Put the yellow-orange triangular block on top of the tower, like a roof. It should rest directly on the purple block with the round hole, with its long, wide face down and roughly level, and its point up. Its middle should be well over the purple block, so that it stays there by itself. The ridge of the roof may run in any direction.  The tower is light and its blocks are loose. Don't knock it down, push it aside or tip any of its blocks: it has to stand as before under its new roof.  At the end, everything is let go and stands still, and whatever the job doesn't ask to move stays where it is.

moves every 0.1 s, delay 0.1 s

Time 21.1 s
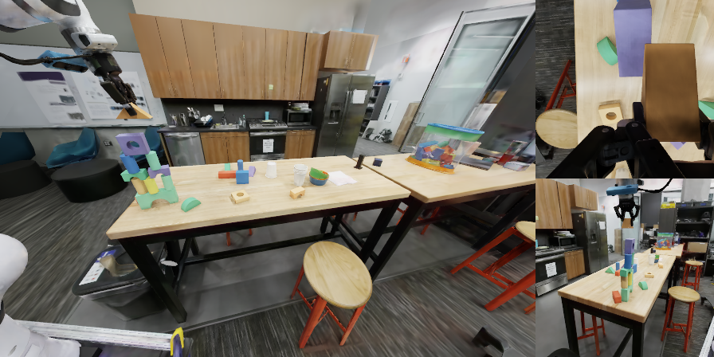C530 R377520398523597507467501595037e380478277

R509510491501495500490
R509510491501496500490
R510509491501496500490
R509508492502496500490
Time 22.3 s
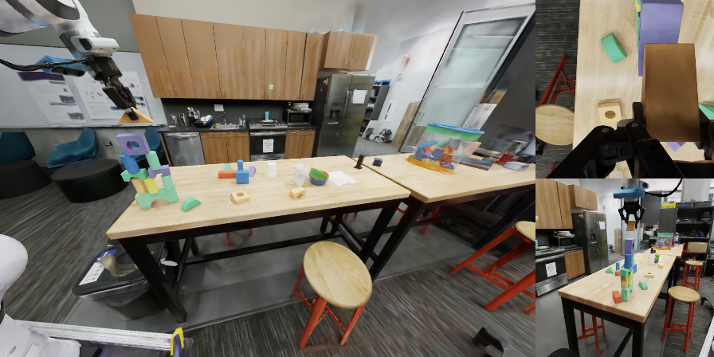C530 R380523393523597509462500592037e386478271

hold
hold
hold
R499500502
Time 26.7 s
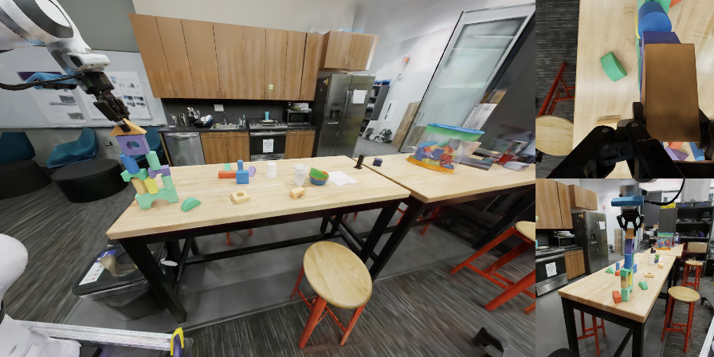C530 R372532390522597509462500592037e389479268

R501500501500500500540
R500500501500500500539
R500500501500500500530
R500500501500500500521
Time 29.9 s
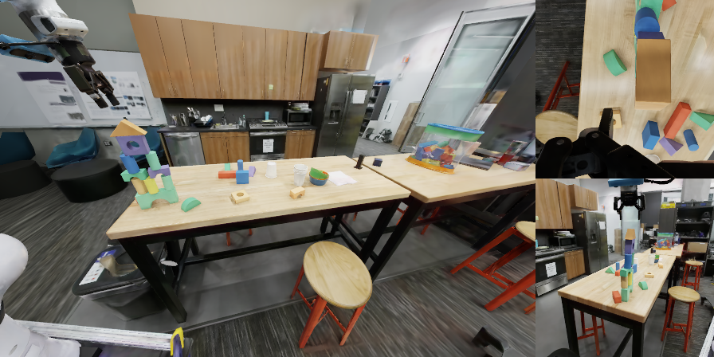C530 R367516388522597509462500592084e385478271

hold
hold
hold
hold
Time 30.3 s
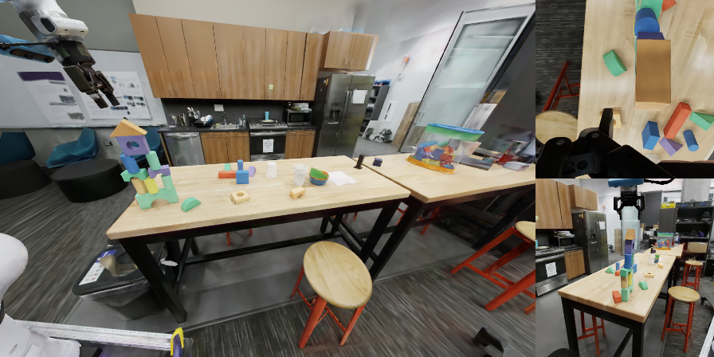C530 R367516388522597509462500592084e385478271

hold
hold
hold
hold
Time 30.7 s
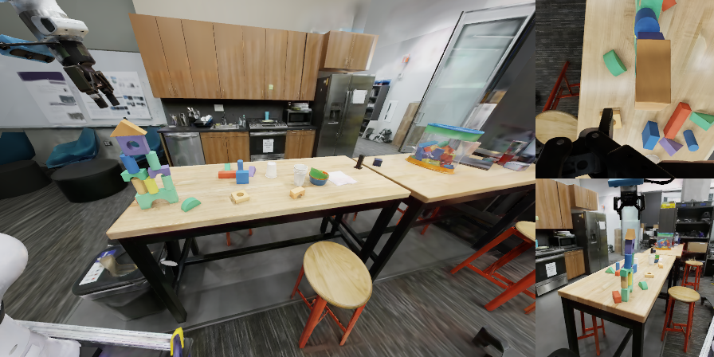C530 R367516388522597509462500592084e385478271

hold
hold
hold
hold
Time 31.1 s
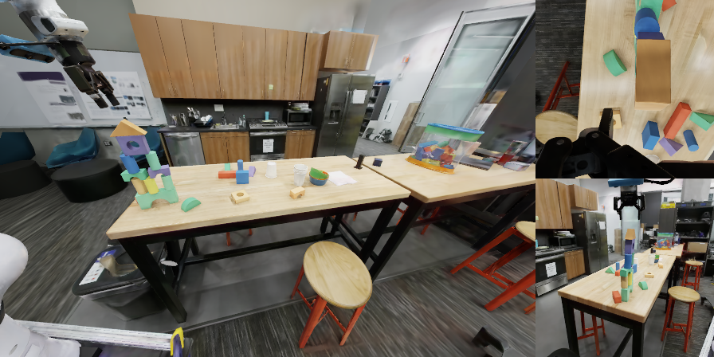C530 R367516388522597509462500592084e385478271

done
